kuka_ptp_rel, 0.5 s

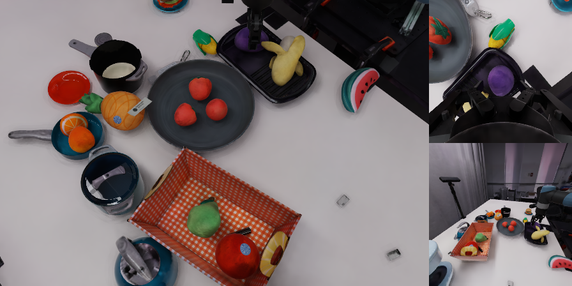R joints -216 -81 139 -148 -90 -352, 384 -112 61, 1 0 -100, -69 -72 0, 85. Camera 884 314 753, -29 -34 -89, -75 66 0

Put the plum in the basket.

PTP_REL {A1 0.04, A2 0.62, A3 0.18, A4 -0.88, A5 0.01, A6 0.02}
GRIP(45.0)
